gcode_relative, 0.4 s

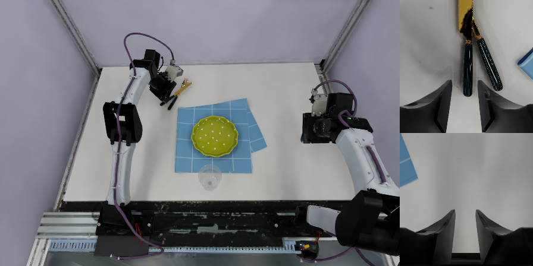R 282 -346 129, 51 1 -86, 1 -100 0, 30. L 554 212 32, 30 -30 -91, -74 -67 -2, 35. Camera -113 14 860, 50 3 -87, 1 -100 -3

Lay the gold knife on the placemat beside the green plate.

T1 G91 G1 X0.0 Y0.0 Z0.0 A0.0 B0.0 C0.0 S29.8
T2 G91 G1 X-0.7 Y0.3 Z-1.4 A-0.2 B0.3 C-0.2 S20.8
